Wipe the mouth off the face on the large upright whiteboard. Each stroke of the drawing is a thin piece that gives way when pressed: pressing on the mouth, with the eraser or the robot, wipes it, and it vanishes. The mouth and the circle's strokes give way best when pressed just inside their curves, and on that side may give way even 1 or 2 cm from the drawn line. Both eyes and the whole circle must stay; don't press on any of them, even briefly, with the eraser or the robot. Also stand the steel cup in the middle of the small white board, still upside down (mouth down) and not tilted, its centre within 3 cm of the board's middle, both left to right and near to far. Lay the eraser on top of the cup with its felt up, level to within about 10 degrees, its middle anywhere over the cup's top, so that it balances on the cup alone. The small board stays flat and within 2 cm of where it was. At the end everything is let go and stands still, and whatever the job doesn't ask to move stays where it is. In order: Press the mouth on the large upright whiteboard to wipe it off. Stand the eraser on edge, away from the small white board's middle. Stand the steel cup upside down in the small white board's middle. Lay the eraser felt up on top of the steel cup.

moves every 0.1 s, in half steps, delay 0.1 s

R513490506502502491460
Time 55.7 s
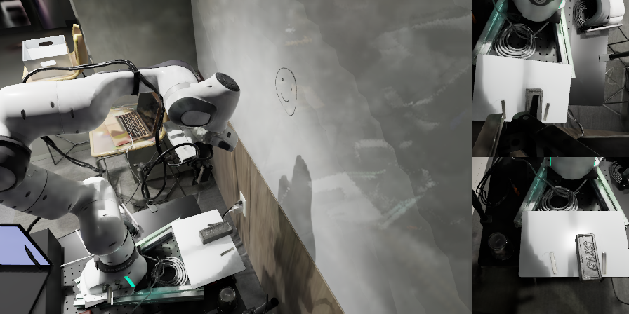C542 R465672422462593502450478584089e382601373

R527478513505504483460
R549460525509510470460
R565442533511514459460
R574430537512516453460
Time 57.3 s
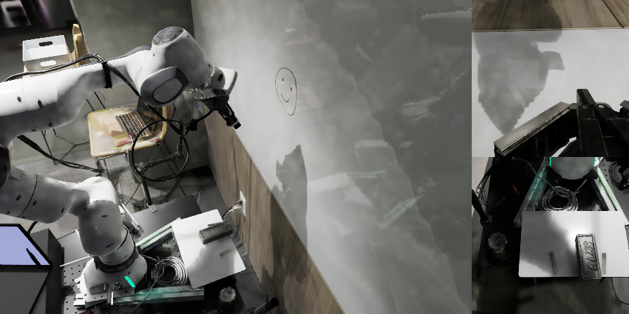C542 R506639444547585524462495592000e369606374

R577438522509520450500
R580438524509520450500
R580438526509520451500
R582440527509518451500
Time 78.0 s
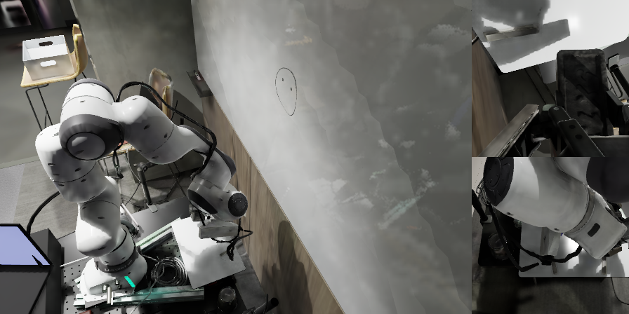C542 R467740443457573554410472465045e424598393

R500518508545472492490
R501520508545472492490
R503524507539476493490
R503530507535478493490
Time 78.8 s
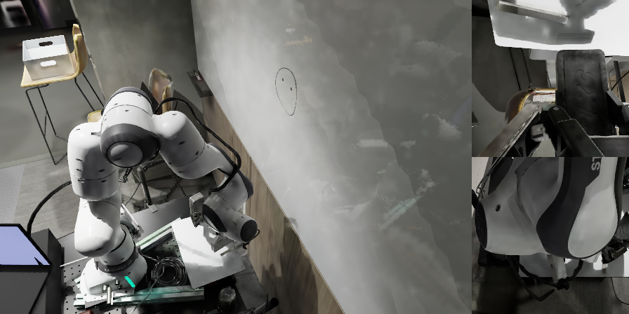C542 R465746445446555563422494438045e442604395

R502516502
R502514500
R502516500
R502514500
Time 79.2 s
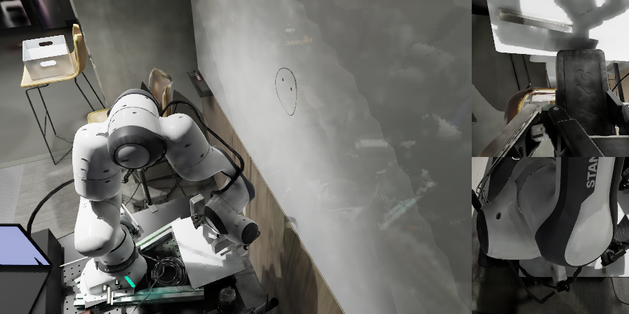C542 R465748445445554564422495438045e445606396

R502512500e506502489
R502510500e504502489
R502508498
R503510495
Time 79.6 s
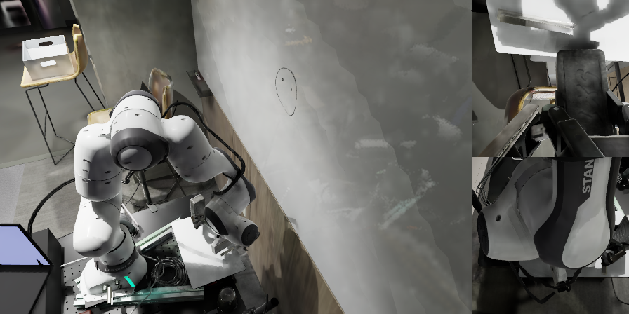C542 R465748446445553565422495438045e447607395

R501510496
R500510498
R498508498
R496504499
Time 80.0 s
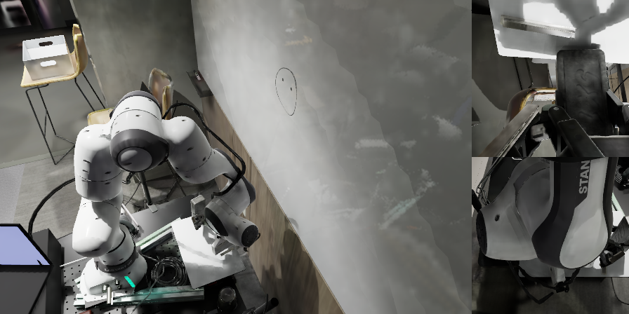C542 R466749445446554565421495439045e447607394

R496502499
hold
hold
hold
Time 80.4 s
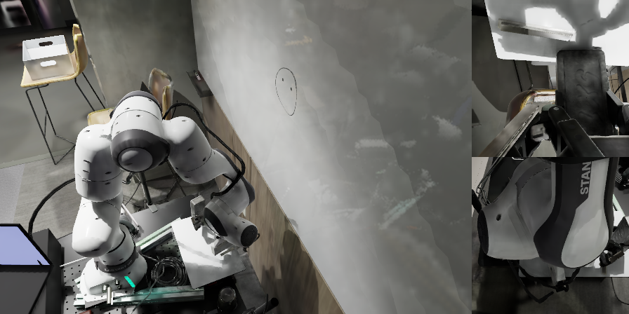C542 R466749445446554565421495439045e447607394

hold
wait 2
R500498500500500498540
R500498500500500498540
R500496500500500498540
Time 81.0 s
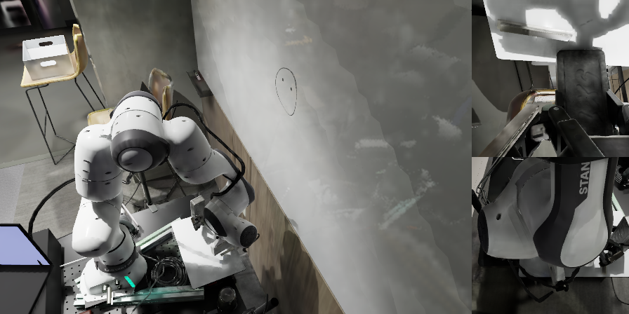C542 R466750445447554565421495439049e447607394

R500496500500500500536
R500496500500500500526
R500498500500500500516
R500498500500500500506
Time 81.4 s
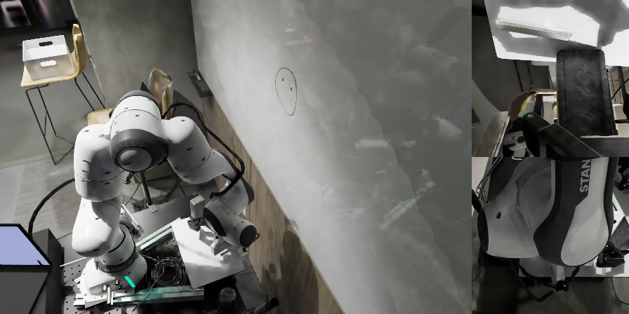C542 R466749445447554565421495439086e447607394

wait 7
R514486485
R527472469
R541460446496502501500
R550452428492502501500
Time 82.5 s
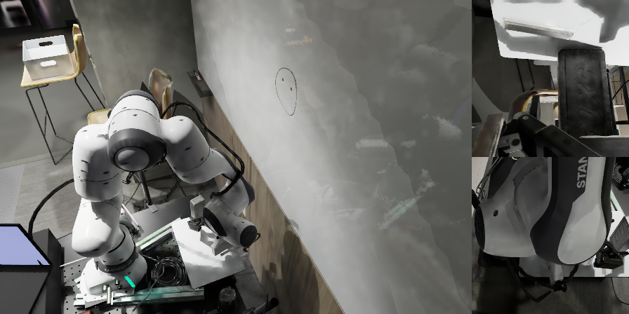C542 R467748444448555565420496440089e445606394

R554448419490502500500
R537458438490500502500
R533468435482504501500
R529480427473508499500
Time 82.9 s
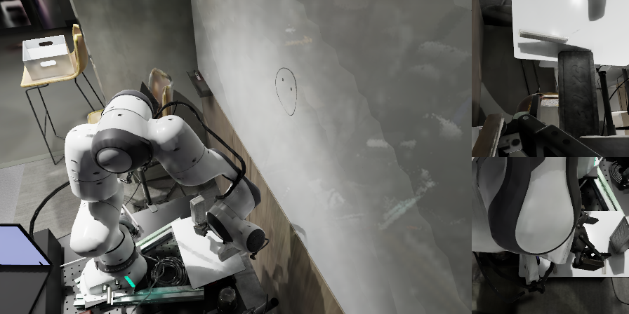C542 R475743434452559565418496442089e441603390

R528486430471508499500
R532492419464512494500
R530498409458514492500
R530502401451518491500
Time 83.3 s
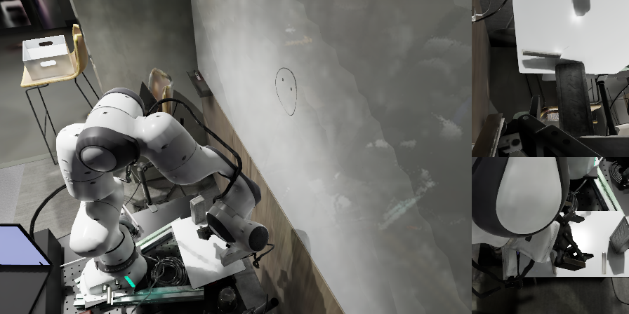C542 R480741424457568559415491448089e435601388

R530502397449520489500
R530500397449520489500
R530500397449520487500
R530500399451520487500
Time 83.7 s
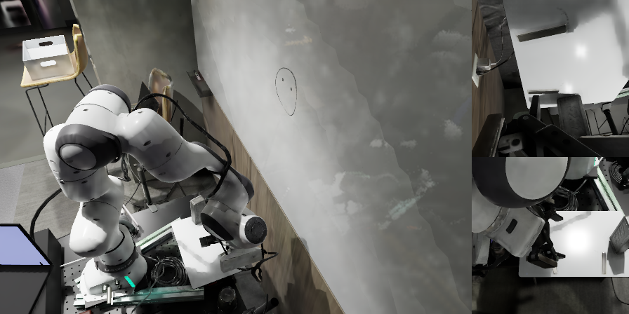C542 R486742410466583544410485459089e427599387

R530500399451522487500
R530504399451522487500
R530506401451522487500
R527510405451522487500
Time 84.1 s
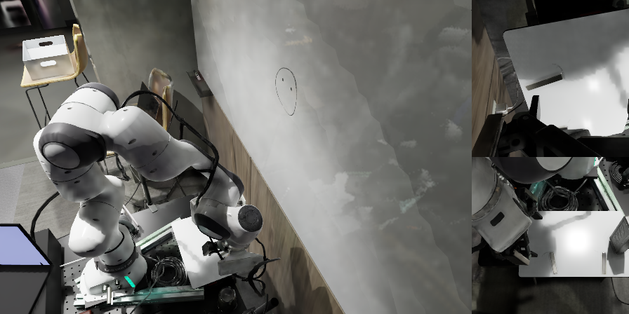C542 R491742396477594525405484473089e421597386

R524514412451522487500
R522520421451522487500
R519526427451522487500
R516532434451522487500
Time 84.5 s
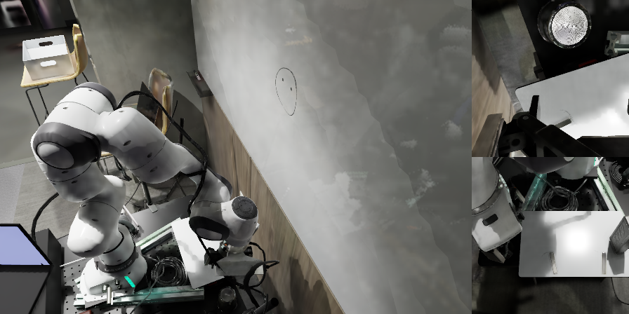C542 R495744383485599503402486488089e420597386

R515536438453522486500
R512532457468516490500
R511534463470514491500
R512536465470514491500
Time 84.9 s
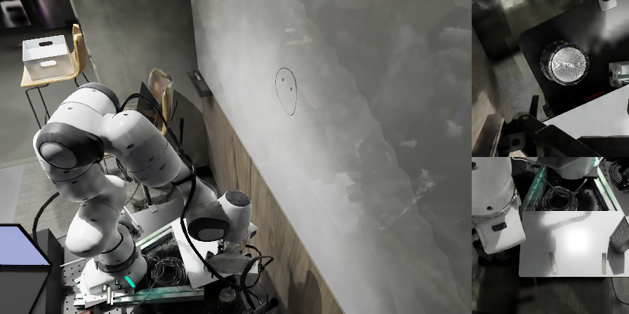C542 R496747375491598483400490500089e422597386

R514536465470512491500
R514530477480508493500
R514528479483508495500
R517526481485508495500
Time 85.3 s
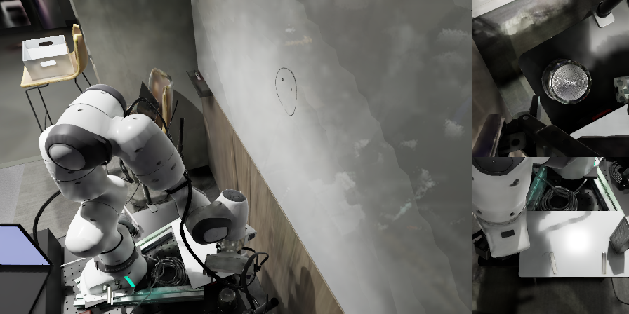C542 R495751371493595471400494506089e426598386

R518524478483508495500
R518526478483506495500
R518526478483506495500
R516526479481506495500
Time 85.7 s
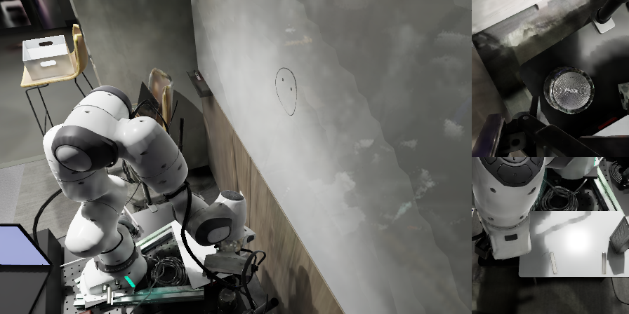C542 R495753369494593465401498510089e429599386

R517520483486504499500
R516516487488502500500
R518510488490502500500
R516506489492500500500
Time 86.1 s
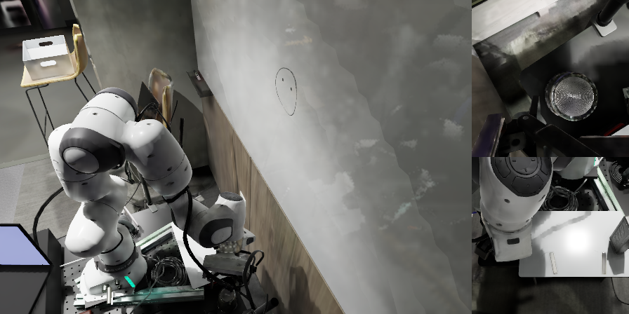C542 R495755368495592461401500513089e432600386

R516504489492500501500
R514504489492500501500
R513506492494500501500
R509506496
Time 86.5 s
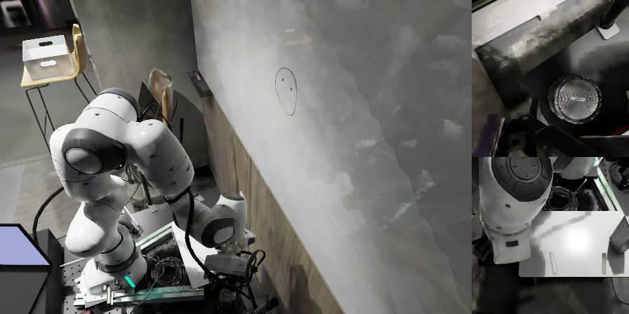C542 R497755367495591459401500513089e433600386

R504506497
hold
hold
hold
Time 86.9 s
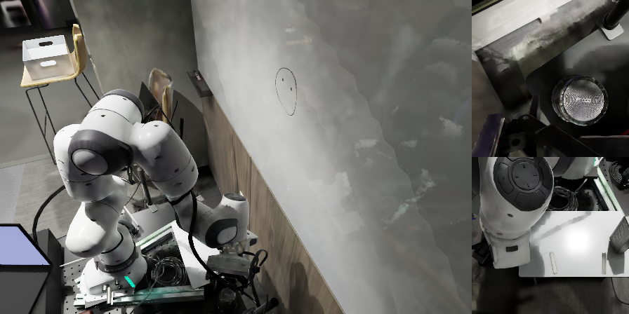C542 R498756367494591458401500513089e435601386

R498496498
R498496498
R498496498
R498496498
R498496498
R498496498
R498496500
R498496500
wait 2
R496500501
R496500501
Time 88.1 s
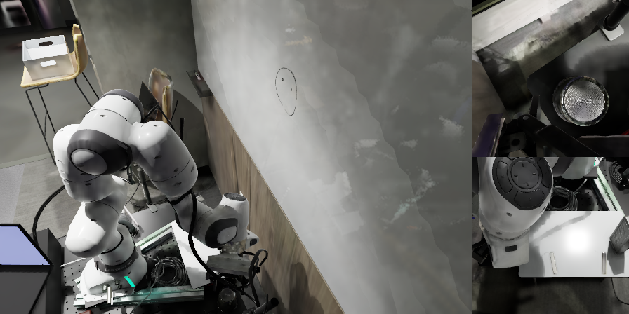C542 R498756367494591458401500513089e435601386

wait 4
R500506500
R500512500
R500516502
R502522502
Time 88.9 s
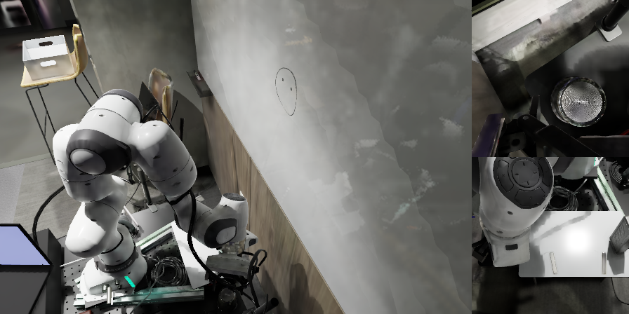C542 R497756366494591458401500513089e434601386

R503528504
R503530506
R505534507
R508536509
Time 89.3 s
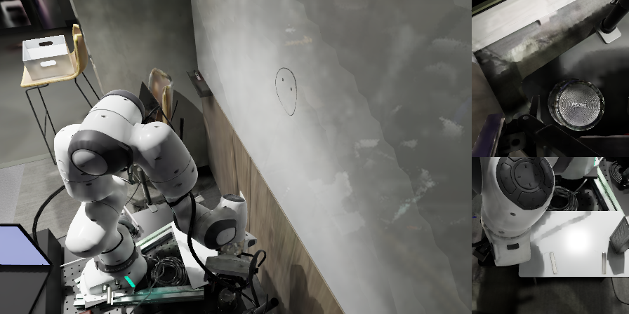C542 R496757366494590457401499512089e435601386

R510534508
R512536508
R513536506
R516536507
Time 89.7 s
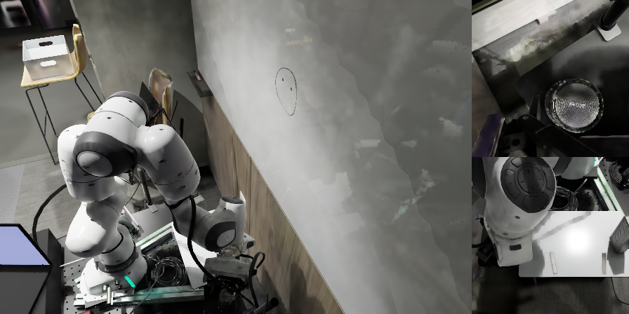C542 R495760366494590457401499512089e438602386

R516536507
R516536507
R516536507
R516530507
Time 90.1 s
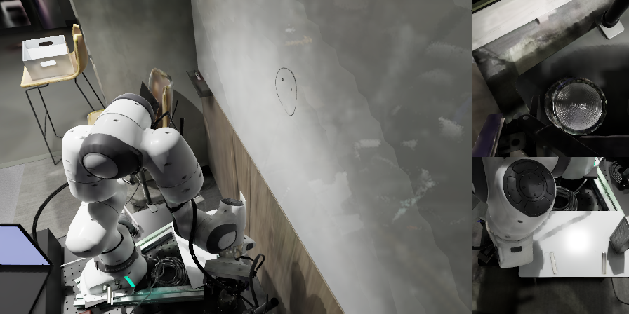C542 R495762366494590457401499512089e440603385

R516526507
R516522507
R516518507
R516518507
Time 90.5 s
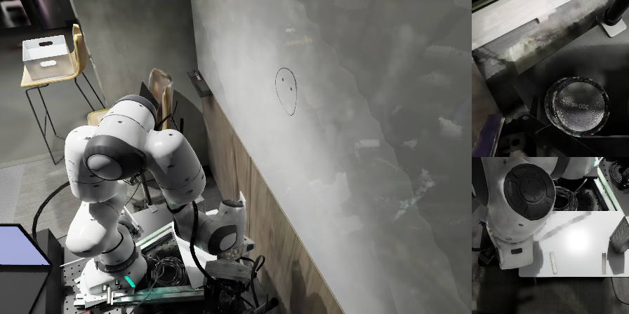C542 R495764366494590457401499512089e442604385

R514518508
R511516506
R507512503
R504508501
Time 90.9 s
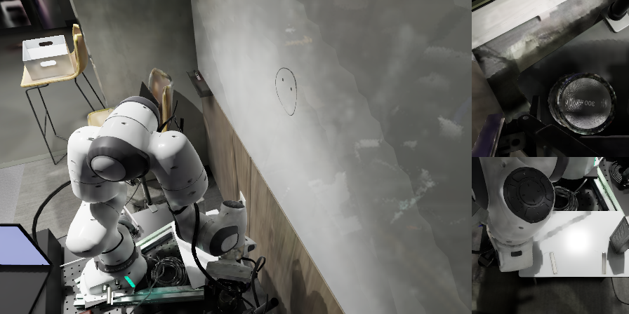C542 R497765367494591458401500513089e444605385

hold
hold
hold
R498496500
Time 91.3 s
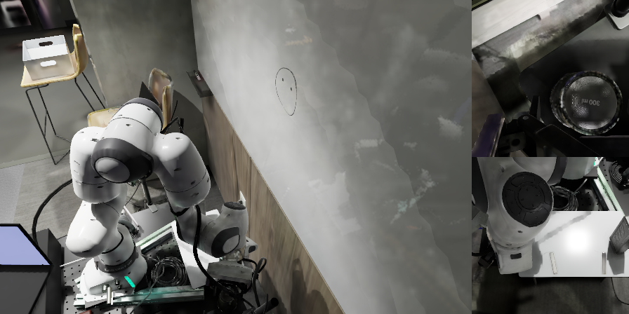C542 R497766367494591458401500513089e445606385

R498496500
R498496500
R498496500
R498496500
R498496500
R498496500
R498496500
R498496498
R498496498
R498498498
R496498499
R496500499
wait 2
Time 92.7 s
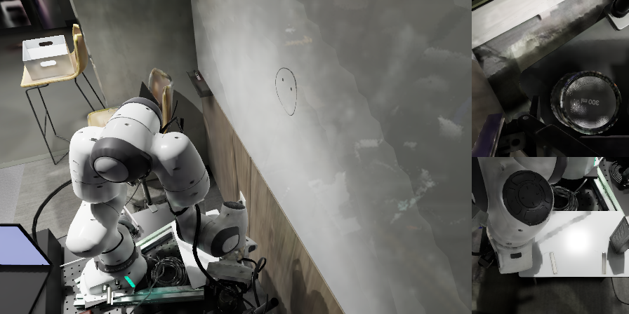C542 R497766367494591458401500513089e445605385

hold
hold
hold
R500500500500500500460
R500500500500500500460
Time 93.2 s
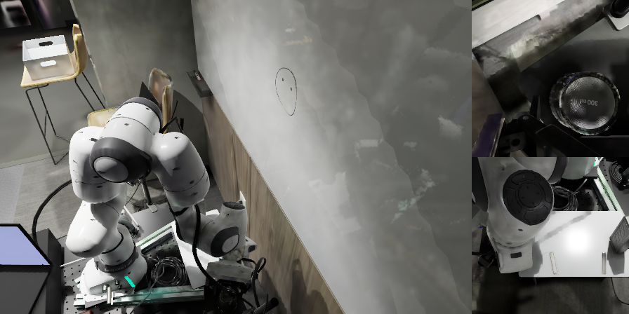C542 R497766367494591458401500513087e445605385

R500500500500500500460
R500500500500500500460
R500500500500500500460
R500500500500500500460
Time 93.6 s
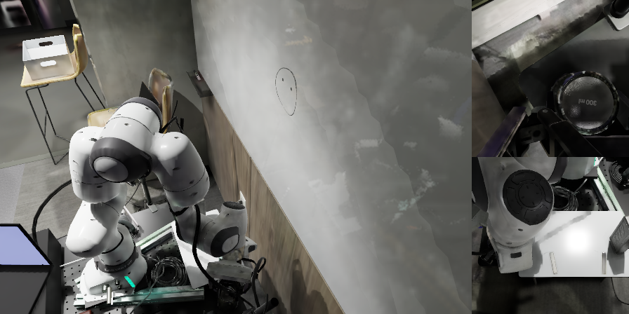C542 R497766367494591458401500513062e445605385

R502500500500500500460
R502500500500500500460
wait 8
R502474500
R502446500
R496404509500504500490
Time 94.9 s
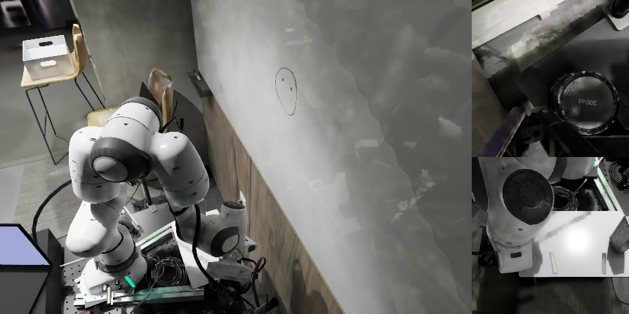C542 R497765367495591459401500513062e443605385

R483368519498508502490
R466378545496518503490
R450402568497526505490
R443434576499528504490
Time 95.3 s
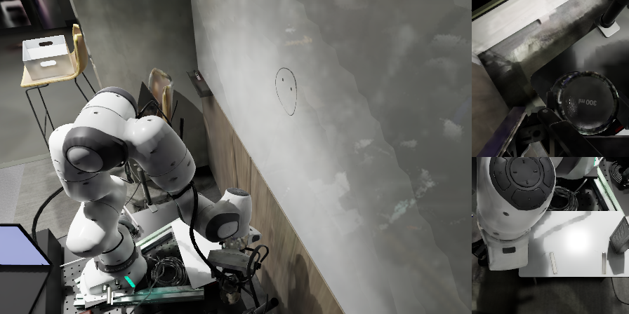C542 R499750370493591458402502520062e431599387

R440466584499532506490
R441486586499538506490
R448496579499538506490
R450500581499540504490
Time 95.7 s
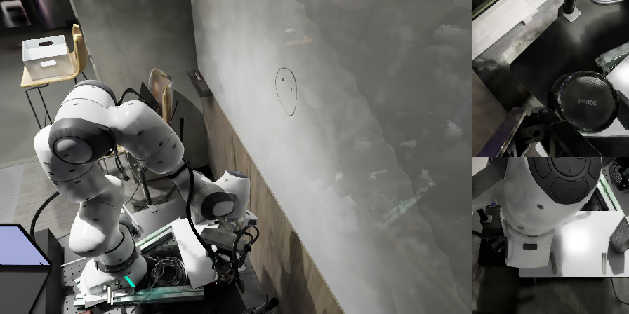C542 R492744382486590460406501535062e422597390

R453498584497542505490
R458496579497540505490
R459496585497540507490
R458498589497542507490
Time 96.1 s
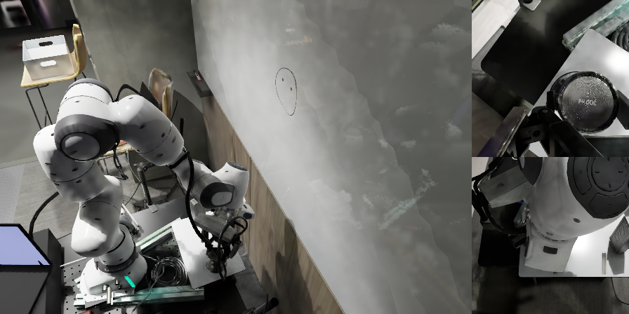C542 R485744393479590463414501552062e421597392

R461500585497540507490
R460504589497540507490
R461506587498540509490
R462506580498538509490
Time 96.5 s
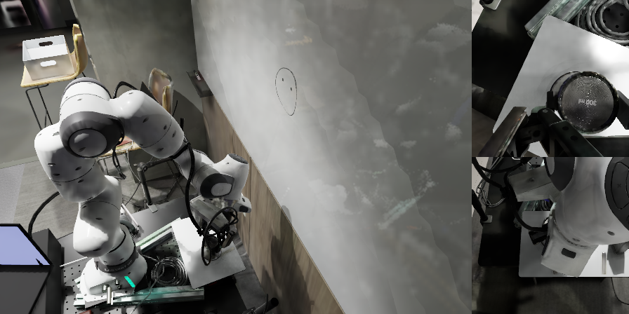C542 R480744404472590467426502567062e422597394

R469506565498530509490
R476518547500522508490
R480526534500516508490
R483532528500512508490
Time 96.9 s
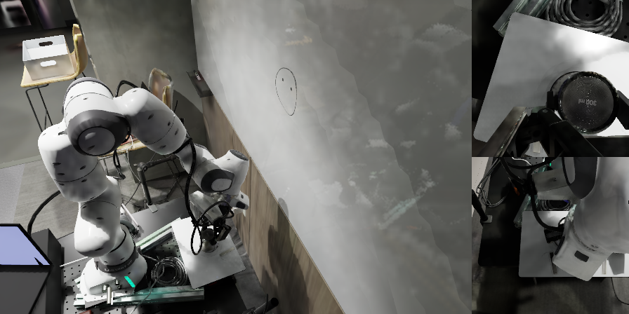C542 R477745412468590470435502576062e424598396

R485534527499510506490
R489532530501508506490
R491528528501508504490
R495526525503506504490
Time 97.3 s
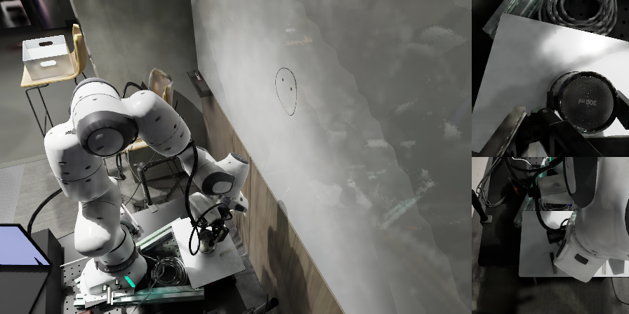C542 R475748413466589470437502578062e427599397

R494526523503506504490
R495526519503504504490
R495522519501504504490
R495518517501504504490
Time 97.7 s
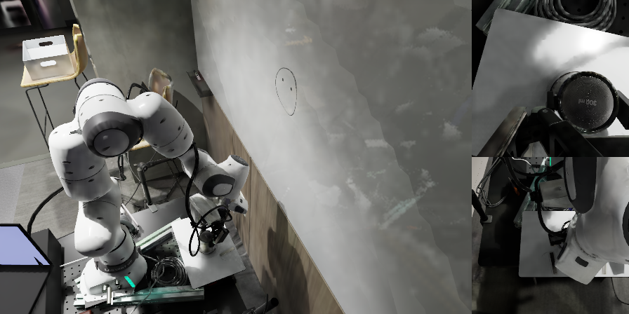C542 R475751414465589471437501578062e429600397

R497512517
R497510515
R497508515
R497508515
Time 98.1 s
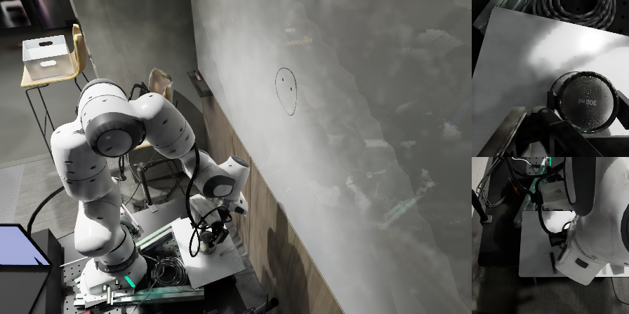C542 R475752414465589471438501578062e431600398

R497508515
R496506513
R498504509
R499500504
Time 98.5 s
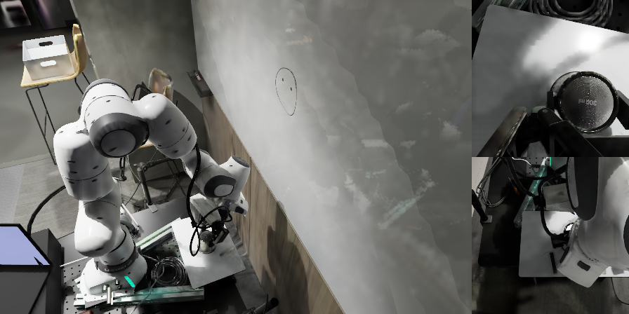C542 R475753415464589471438501579062e432601398

hold
hold
hold
hold
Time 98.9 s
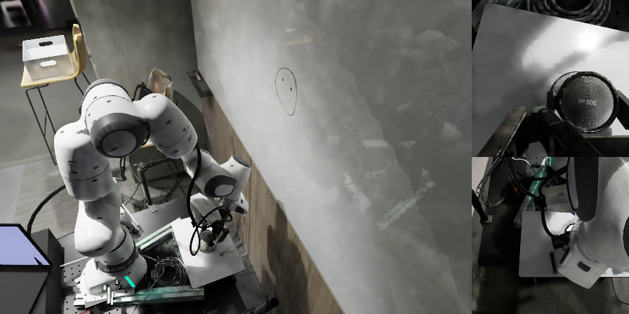C542 R475753416463589472439500579062e432601398

hold
R498500498500500500527
R498500498500500500527
R498500498500500500527
R498500498500500500520
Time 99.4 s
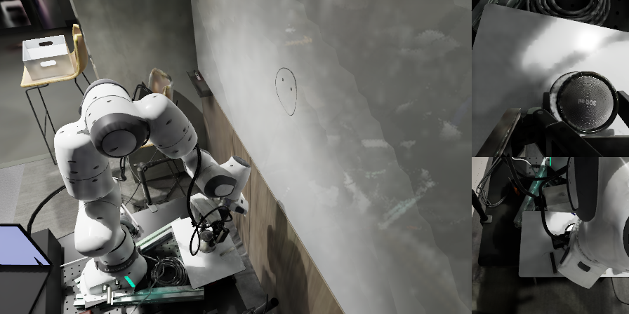C542 R475753416463589472439500579074e433601398

R500500498500500500510
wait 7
R504472501500496500500
R507446505498492500500
R510410508496478501500
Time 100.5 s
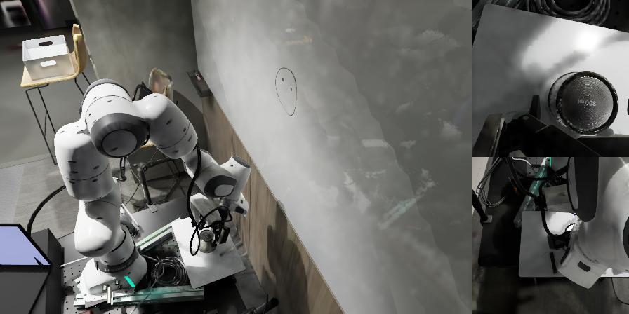C542 R475752416463588471439500579089e432600398

R511380514494466501500
R507380515494454501500
R500390510492446501500
R494410503490442502500
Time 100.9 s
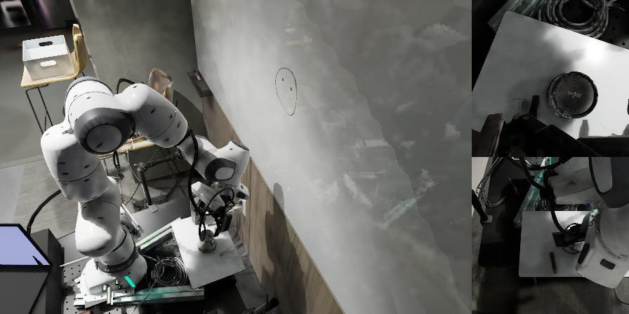C542 R476739419467587465428500569089e423598398

R495426497488442502500
R495440497488440502500
R496448499488440500500
R495456505486440501500
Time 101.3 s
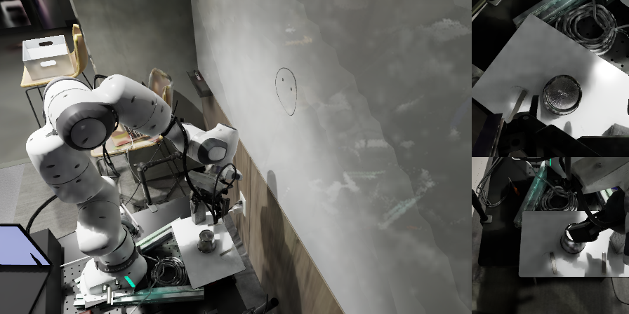C542 R474729421477586454412501547089e413597397

R494460509486440501500
R493466516486440501500
R494472521486440501500
R495476525486440501500
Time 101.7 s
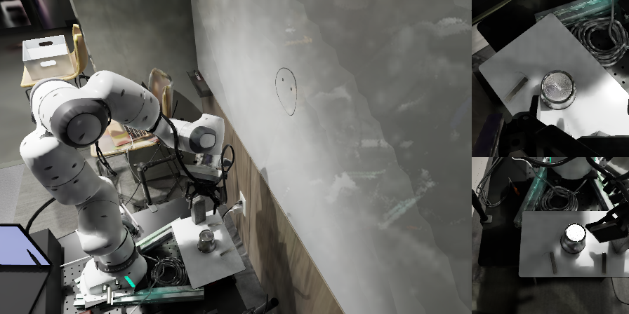C542 R472725425490583445402502521089e408596397

R495480529486440501500
R496484533486440501500
R498486535488440500500
R499488539488440500500
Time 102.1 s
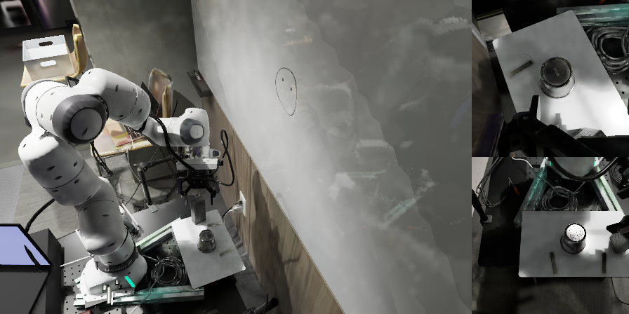C542 R469724432505580440400501492089e406596398

R499490541488440500500
R506492529492456500500
R507494529492458500500
R509498529494460501500
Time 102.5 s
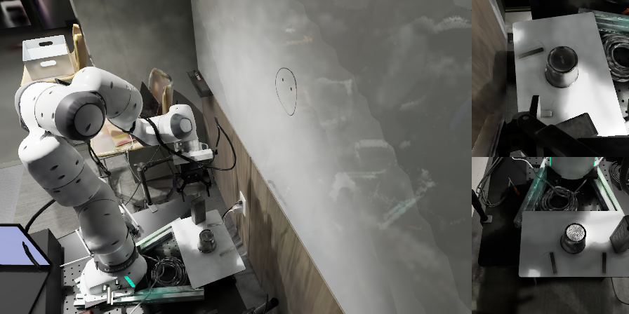C542 R467723438519577439405499469089e404596399

R509500529494460501500
R510500522496470501500
R511506516496472499500
R513510514498474498500
